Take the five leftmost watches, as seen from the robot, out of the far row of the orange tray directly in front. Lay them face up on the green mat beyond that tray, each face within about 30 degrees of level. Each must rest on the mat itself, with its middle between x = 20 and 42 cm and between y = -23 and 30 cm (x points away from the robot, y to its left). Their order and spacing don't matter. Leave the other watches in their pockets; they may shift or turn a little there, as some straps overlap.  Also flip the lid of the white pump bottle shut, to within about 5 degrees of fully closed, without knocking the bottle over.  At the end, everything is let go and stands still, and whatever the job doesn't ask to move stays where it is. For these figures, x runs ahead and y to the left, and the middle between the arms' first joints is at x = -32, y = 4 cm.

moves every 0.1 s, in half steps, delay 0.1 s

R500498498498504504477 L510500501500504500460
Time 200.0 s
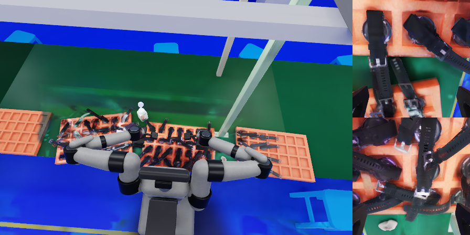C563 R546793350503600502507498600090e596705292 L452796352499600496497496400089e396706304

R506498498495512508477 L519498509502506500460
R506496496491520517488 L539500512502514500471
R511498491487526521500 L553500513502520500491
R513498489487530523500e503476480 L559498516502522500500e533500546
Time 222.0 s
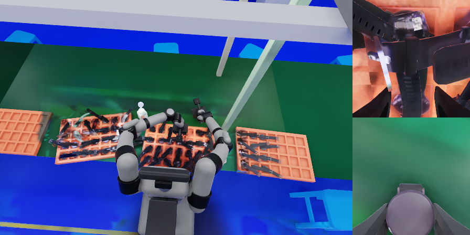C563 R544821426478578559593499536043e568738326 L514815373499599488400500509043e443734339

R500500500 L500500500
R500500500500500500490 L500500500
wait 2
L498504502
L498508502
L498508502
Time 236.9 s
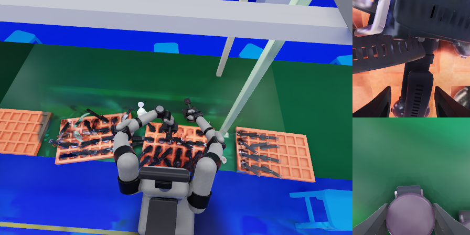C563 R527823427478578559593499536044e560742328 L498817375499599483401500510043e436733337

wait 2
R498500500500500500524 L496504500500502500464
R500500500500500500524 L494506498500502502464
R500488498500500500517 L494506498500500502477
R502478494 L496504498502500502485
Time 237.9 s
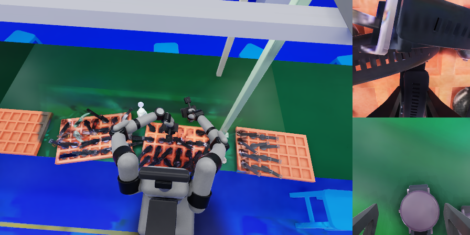C563 R525816425471577557593508536066e565740327 L498816374499600494401500511023e431732336

R488480493488500535500 L495482522518500499490
R488482493486500535500 L498488536512500499490
R487486491486502535500 L501486554506498498490
R485486491486502535500 L508480560504500494490
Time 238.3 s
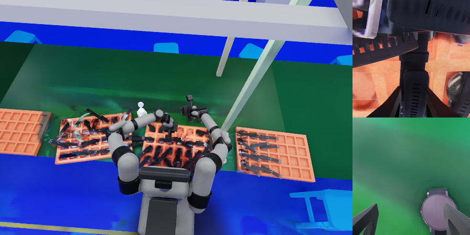C563 R520810424452572550587534535066e567739326 L497813380500600502401500511023e428730335

R489488489484502535500 L511460545503496480490
R489486491484502535500 L509446523504494470490
R486484493486502537500 L499440510504492466490
R481484491486500537500 L494440506504490464490
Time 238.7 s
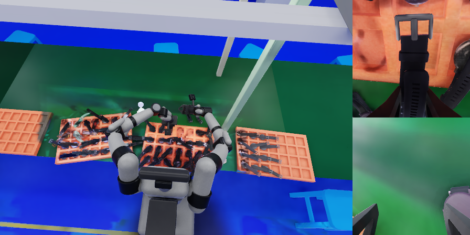C563 R519807423436563544576557530066e567740326 L499804386518598505402518507023e425728334

R477484485486500537500 L496450500504490462490
R475478484486500537500 L496460494504490462490
R480468471486500537500 L495472486502490462490
R488462461486502537500 L495474486504490462490
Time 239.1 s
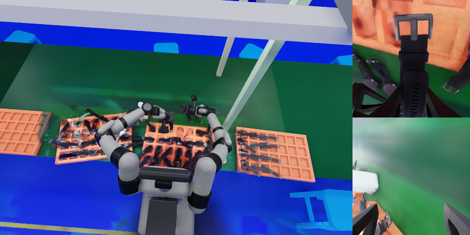C563 R514803419421548538559577524066e569741325 L500794386544589509410544502023e415727328

R493460450486500537500 L497472488504490462490
R505464448484502535500 L497474486504490464490
R503460446486502535500 L497474488504490464490
R501460448486502535500 L497472488504490464490
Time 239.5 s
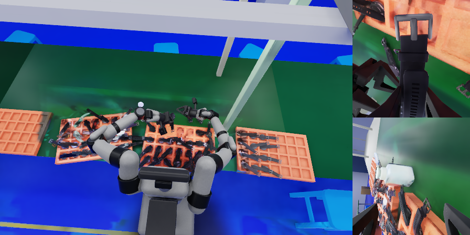C563 R511794409411529535536592516066e576744319 L500787384566573515426567498023e407728321

R501462448486500535500 L497472488504490462490
R499460446486500535500 L499472486504490462490
R497456446486502535500 L499474486504490462490
R497458446484500535500e529514456 L499472486504492462490
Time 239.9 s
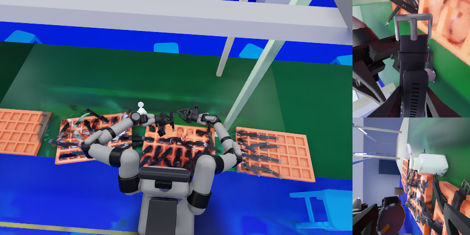C563 R509784399406508533511599507066e582746311 L501781382583552522448585495023e402730315

R495466450486500533500e524516460 L499476488504492464490
R491468452486502531500 L499480490504492464490
R496478472491502519500 L502490492503494478490
R485492491497500508500 L502498496501496482490
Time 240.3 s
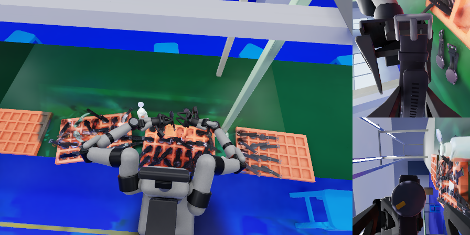C563 R507778391406493533492600499066e585748305 L501777381590533527467594495023e400733312

R472492504498500506500 L504498496503496482490
R466492504498500506500 L502498500503496482490
R468492504 L504504496501496484490
R480494503 L502500500501498490490e501532486
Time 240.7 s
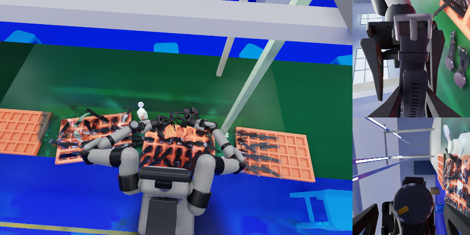C563 R503776391406490533488599498066e584749306 L501776380593520530481598496023e400738310

R484496503 L500500500502498494490e501532486
R484498503 L502504494500498494490
R484496503 L509504487500502494490
R486496505e490516501 L506502494500500496490
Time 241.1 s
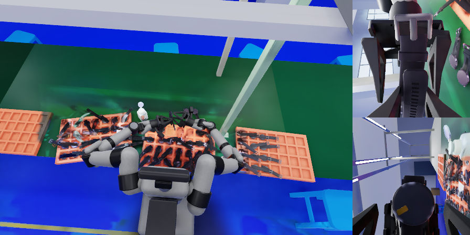C563 R500776391406490533488599498066e583750306 L500777381593517532484599496023e401742308

R488496505e490518501 L504496496502500494490e503528488
R486494505 L502496498502500494490e503534484
R486500501 L507504492
R492498500 L509506487498502498490
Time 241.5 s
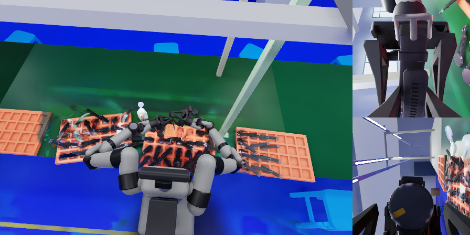C563 R498775392406489533488599498066e582752307 L500777381594513533487599496023e401746307

R496498500 L502498498
L500496502e501516490
Le502516492
L502502498
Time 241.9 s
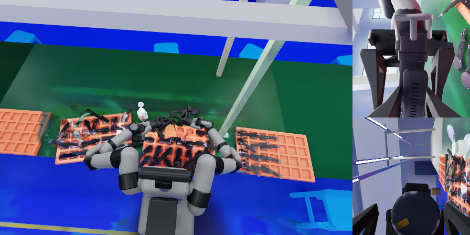C563 R497775392406489533488599498066e581752307 L501776382593513533488599497023e401747306

L500502496
hold
hold
hold
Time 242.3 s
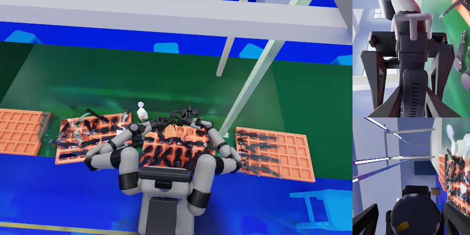C563 R497775392406489533488599498066e581752307 L501776381594512533488599496023e401748306

hold
hold
hold
hold
R498504500498500502467
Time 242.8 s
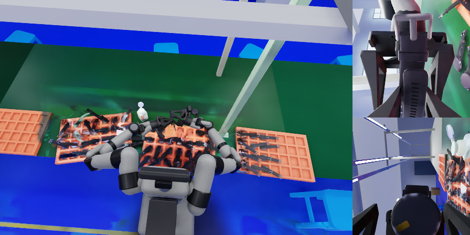C563 R497775392406490533488599498066e581753307 L501776381594512533488599496023e401748305

R498508500498500502467
R500504500500500502480
R500500498500500500490
R500500498500500500490
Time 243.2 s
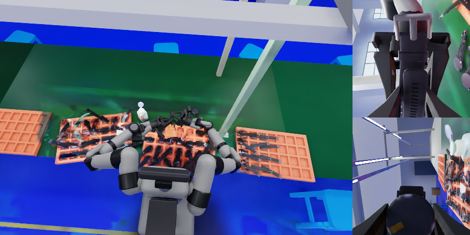C563 R497776392406490533488599497044e581753307 L501776381594512533488599497023e401748305

R502502500500500500490
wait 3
L498500500500500500516
L494500498500500500516
R500502504502500496490 L480498493500500502514
R502506508503500492490 L463500488500500504500e481492479
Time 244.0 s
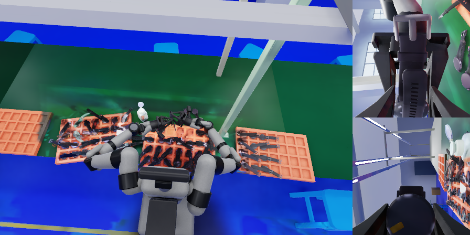C563 R497776392406490533488599497044e581753307 L500776381594513533487599497036e401748305

R505518520509500479490 L466506494501506514500e485490485
R506522532512500469490 L478518499499508524500
R504522540514500463490 L488526507502510532500
R505520542516500461490 L487522517506512536500
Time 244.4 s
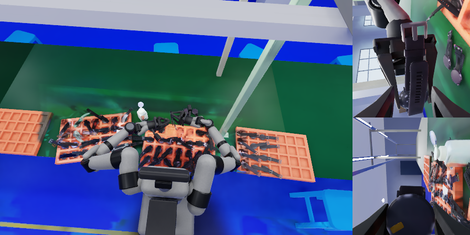C563 R499781397406505533507600504044e580750310 L495778379593525527474597499037e399745304

R507524542516500461490 L489526519506512538500
R507524542516500461490 L495522516504512536500
R504526540514500461490 L495520516504512536500
R504524540514500461490 L493520518506512536500
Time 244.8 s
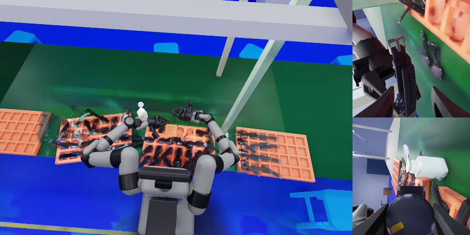C563 R501787405410527535534593514044e577747316 L493784381585549520450586505037e400741309

R504524540516500461490 L495520518506512536500
R506524540516500461490 L495522516506512536500
R506526538516498461490 L495520516506512536500
R506526536516498461490 L493520518506512536500
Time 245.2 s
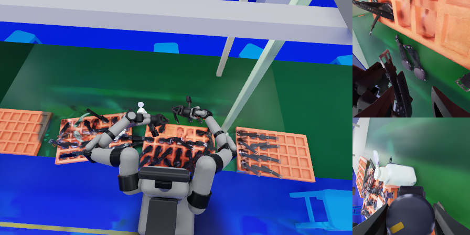C563 R502792411419545538555581521044e574744320 L492789383574566516433573512037e403739315

R508528532516500461490 L495520518504512536500
R508532530514500463490 L495520518504512536500
R510534529514500461490 L497518518506514536500
R510532529516500461490 L495518518506514536500
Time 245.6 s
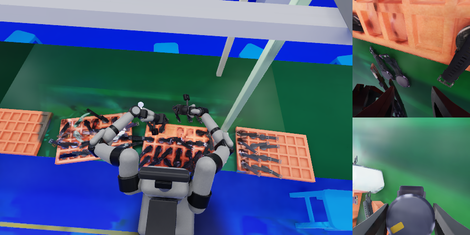C563 R505801418436563543576558529044e569741325 L490795386553584511416550522037e409736322

R508526530516500463490 L495518518506512536500
R510528529516500461490 L495518518506512536500
R510534529516500461490 L495522518506512536500
R506532526516500465490 L495524518506512534500
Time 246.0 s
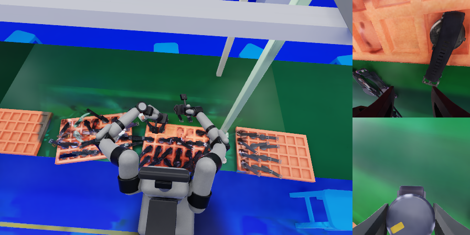C563 R508807422452573549587535533044e564740327 L488800389534593510409530530037e415734327

R501520516509500477490 L499516512503508522500
R499516512507500482490 L500516508503506516500
R503516514509500481490 L495520508503506516500
R501520510507500484490 L494524506503506516500
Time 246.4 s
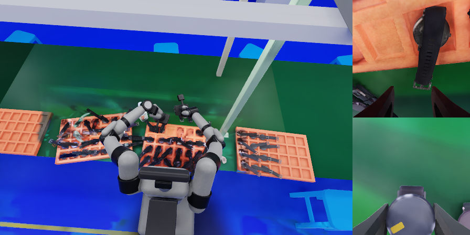C563 R509813426466576555592516535044e558741330 L487805391519598511408513536037e421734332

R500516506505500486490 L496518506503504514500
R500512506505500488490 L496512506503502512500
R498508504504500494490 L496506506500502508500
R498506504504500494490 L496506504500502506500
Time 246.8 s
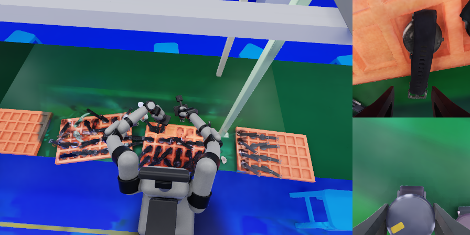C563 R509815426471577556593509536044e555741331 L487808391512599511408507539037e424734333

R500508504503500492490 L496506506502502506500
R500510504503500492490 L498508504502502508500
R498508506505500492490 L496510504500502508500
R500506506503500492490 L496508504500502508500
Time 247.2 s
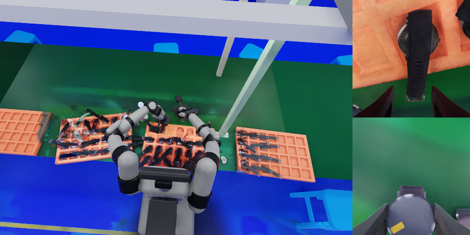C563 R510817427474577558593504536044e554741331 L487809391508599512408503540037e426735334

R498504502 L498504504
hold
hold
L498498504
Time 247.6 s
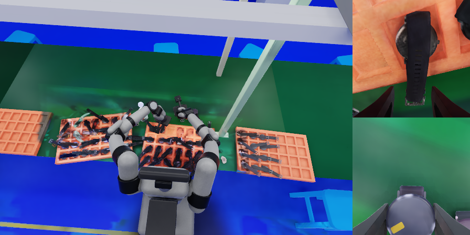C563 R510817428476578558593502536044e553741331 L486810392506599512409501541037e427735334

L498500504
hold
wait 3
R500502500 L498502500500502500507
R500504500 L496506500500502500507
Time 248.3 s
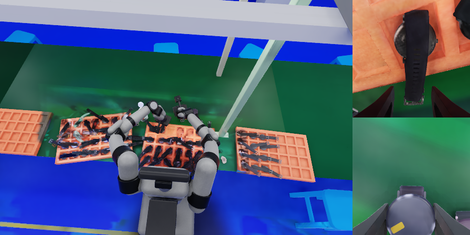C563 R510818428476578558593501536044e552741332 L486810392505599512409499541040e427735334

R500506500 L498510500
R498504500 L500512498
R498504500 L502512498500502496500
R498504500 L500512498
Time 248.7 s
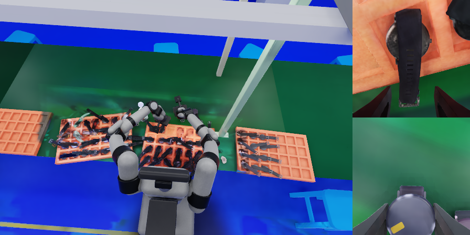C563 R510818428477578558593500536044e552742332 L485812393504599513409498541043e428735334

R498504500 L502510496498502498500
R498504500 L502510496
R498502502 L504510498
R496502502 L504512498
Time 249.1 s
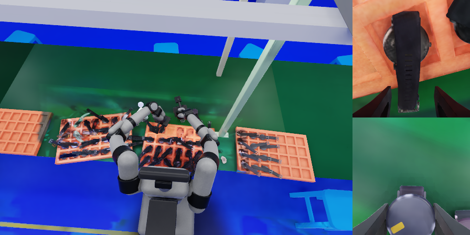C563 R510819428478578559593500536044e552742332 L485813393504599513409498542043e428737334

R496502500 L502510496
R494502500 L504510496
R496504502 L504510498
R496504502 L504512498
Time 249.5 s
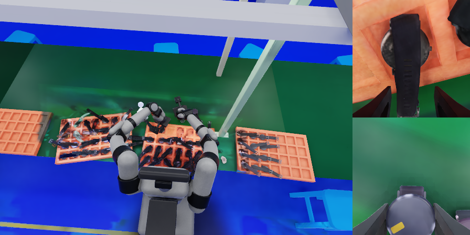C563 R510820428478578559593500536044e551742332 L485815393504599513409498542043e428738334

R496502500 L504510498
R496504500 L502510498
R496506502 L504508498
R496510500 L504506498
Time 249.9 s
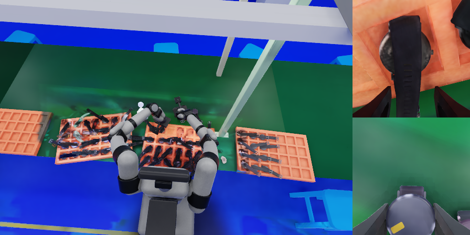C563 R510821427478578558593499536044e550742332 L485817393504599513410498543043e429739334

R496508500 L504504498
R496510500
R500500500500500500490 L500500500500500500500
R500500500
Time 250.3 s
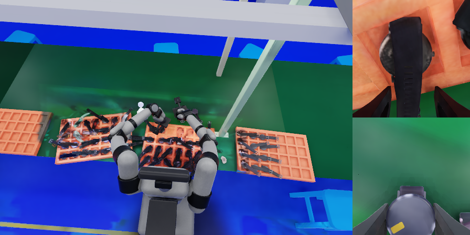C563 R510822428478578559593499536044e550743332 L485817393504599513410498543043e429739334

hold
hold
R500498500500500502524 L504500498500500498465
R500498500500500502524 L508498498500500496465
R504488498500500500518 L506498498498500496477
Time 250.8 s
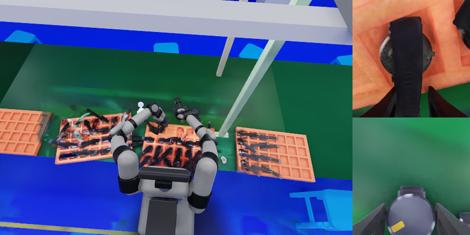C563 R510822428478578559593499536064e550743332 L485817393505599513410499543020e429739334

R502476496 L504498498498500498489
R507464492496502506500 L504482500500500498489
R515456489495502512500 L502472500500500498489
R516462493491502523500 L500456502500500496490
